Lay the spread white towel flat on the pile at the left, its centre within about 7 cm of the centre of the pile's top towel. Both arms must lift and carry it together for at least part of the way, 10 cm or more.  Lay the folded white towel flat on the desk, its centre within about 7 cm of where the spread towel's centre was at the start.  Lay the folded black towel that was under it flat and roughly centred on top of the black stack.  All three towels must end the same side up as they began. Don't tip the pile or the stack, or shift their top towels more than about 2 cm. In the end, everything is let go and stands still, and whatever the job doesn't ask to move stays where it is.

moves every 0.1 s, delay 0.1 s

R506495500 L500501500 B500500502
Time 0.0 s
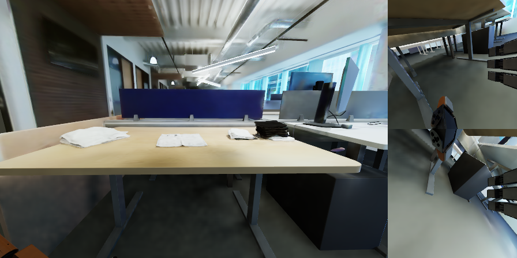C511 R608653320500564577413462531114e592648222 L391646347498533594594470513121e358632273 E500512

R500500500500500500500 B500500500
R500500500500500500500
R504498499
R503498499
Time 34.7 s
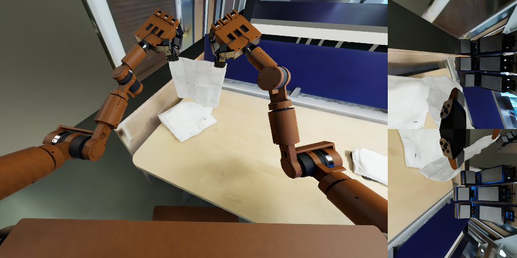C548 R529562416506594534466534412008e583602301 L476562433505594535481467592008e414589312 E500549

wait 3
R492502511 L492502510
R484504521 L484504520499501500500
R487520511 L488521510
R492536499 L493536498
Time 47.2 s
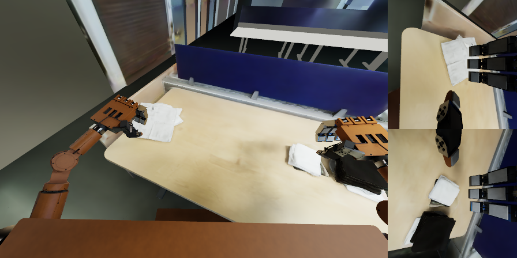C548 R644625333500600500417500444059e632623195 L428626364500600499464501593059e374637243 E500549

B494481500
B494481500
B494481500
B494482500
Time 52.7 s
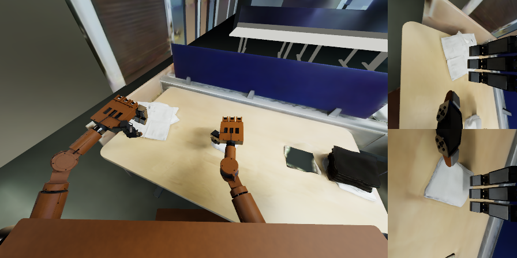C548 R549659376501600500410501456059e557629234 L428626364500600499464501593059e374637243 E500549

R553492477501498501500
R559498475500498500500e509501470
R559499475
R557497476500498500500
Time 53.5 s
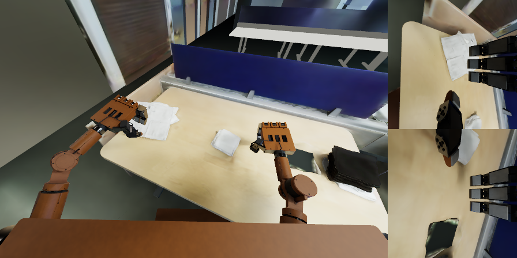C548 R597655355499600501413499451059e563629218 L428626364500600499464501593059e374637243 E500549

R560496476499499498500e557519480
R562497476499499497500
R561497476500498498500
R560496476
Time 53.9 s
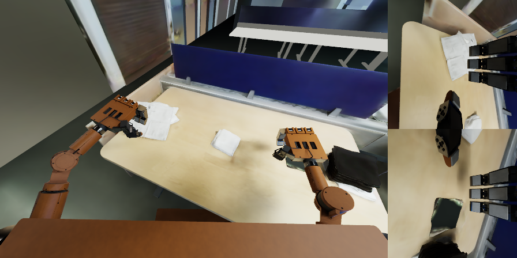C548 R622654344500600501414500450059e584634209 L428626364500600499464501593059e374637243 E500549

R559495476500498499500
R546496481e557492477
R534496487e544490482
R516499493
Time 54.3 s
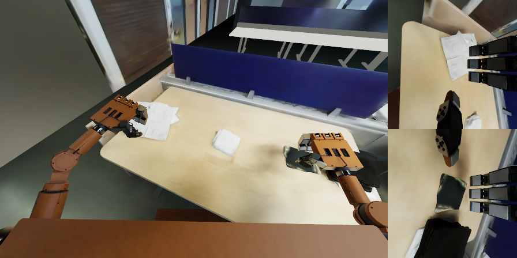C548 R642652336501600501415501448059e604633201 L428626364500600499464501593059e374637243 E500549

R503499499
hold
hold
hold
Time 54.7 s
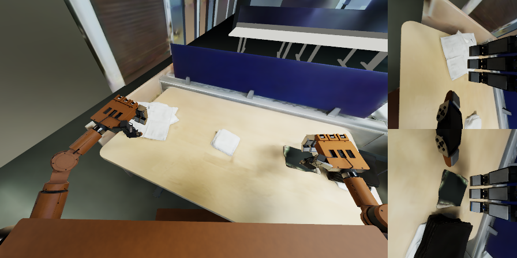C548 R644652335501600501415501448059e608633201 L428626364500600499464501593059e374637243 E500549

hold
R506509508500501500500
R511519517500503501500
R516529527500505501500
R521536534500507501500
R514535525500505502500
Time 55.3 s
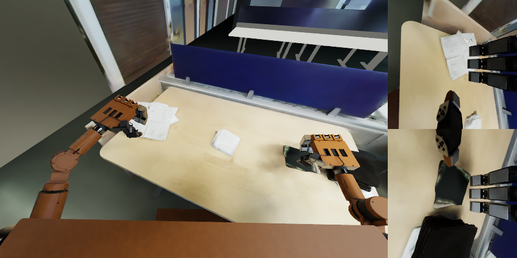C548 R651665345502600500411501454059e606636210 L428626364500600499464501593059e374637243 E500549

R507532514501503502500e487506525
R502526507
R498519503
R498514501
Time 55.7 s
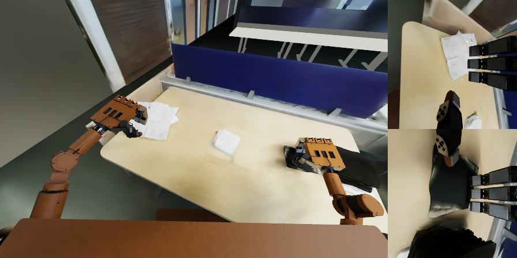C548 R653677349501600500410501457059e602638219 L428626364500600499464501593059e374637243 E500549

R499511500
R487506502
R474502503
R468502503
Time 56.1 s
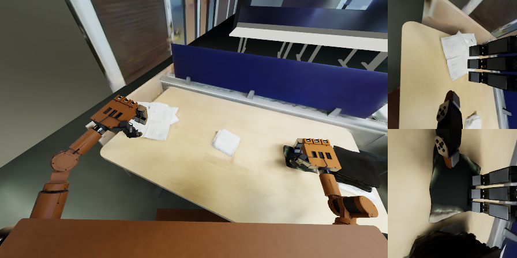C548 R649678350500600502410501457059e597638222 L428626364500600499464501593059e374637243 E500549

R466501504
R468498504
R470495503
R482479499
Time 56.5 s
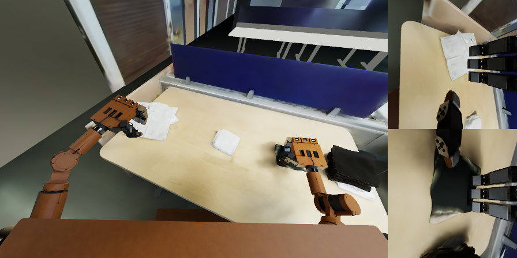C548 R635678352500600501410500457059e591638218 L428626364500600499464501593059e374637243 E500549

R494462495500499500500
R496461476499493498500e548492455
R493464459499489497500e548484445
R494475462499490497500
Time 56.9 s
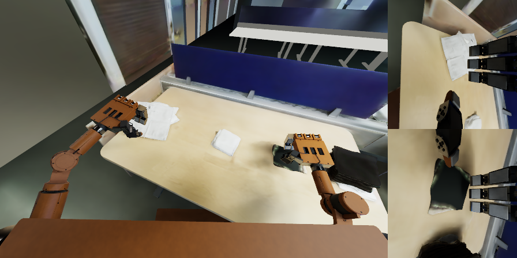C548 R630662343498600501414499449059e599635206 L428626364500600499464501593059e374637243 E500549

R494484472500493499500
R496491487500496500500
R498498497
hold
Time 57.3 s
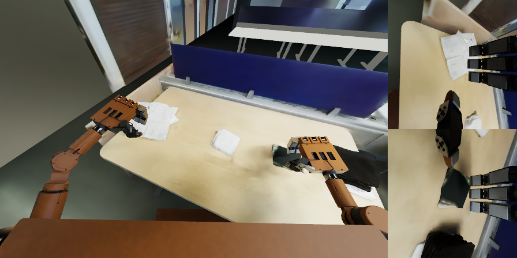C548 R629658336499600500418500443059e606631196 L428626364500600499464501593059e374637243 E500549

hold
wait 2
R509505498500495500500
R519511496500490500500
R529516495501484501500
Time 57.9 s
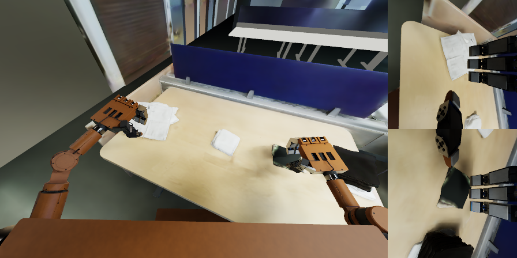C548 R632661334500600500422500437059e612631198 L428626364500600499464501593059e374637243 E500549

R536521493501480501500
R535522493501480500500
R532522495501481500500
R519524498500489500500
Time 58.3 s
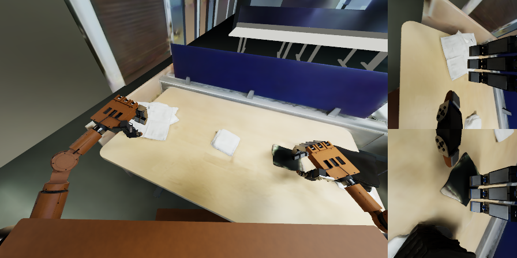C548 R647672331500600501444500417059e626631208 L428626364500600499464501593059e374637243 E500549

R507524500
R500520500
R499514500
R500508502500500500489
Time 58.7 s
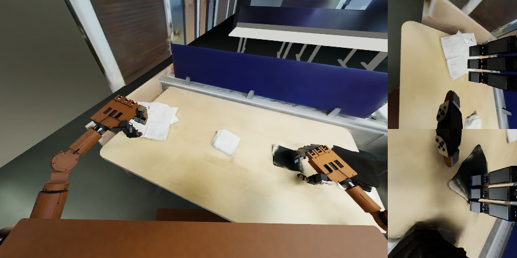C548 R649679332501600502446502416059e630631214 L428626364500600499464501593059e374637243 E500549

R501505503500500500488
R501504503500500500491
R502503503500500500489
R502504502499500500492
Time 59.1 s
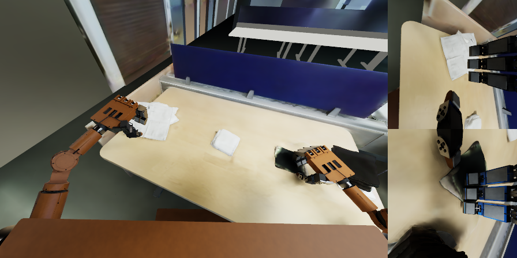C548 R649680333499600502446501416036e630631216 L428626364500600499464501593059e374637243 E500549

R501502502500500499491
R501503502500500499493
R501503502500500500491
R500502502500500500495
